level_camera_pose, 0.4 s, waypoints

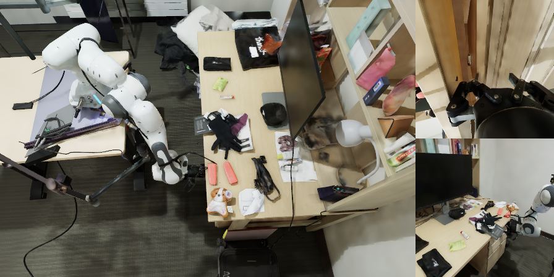R 63 1395 494, 95 28 13, -28 96 -6, 85. Camera 1275, 1 90 44, 100 -1 0
R516849373595528513472596494085

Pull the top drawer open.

R507856372593534514467594495066
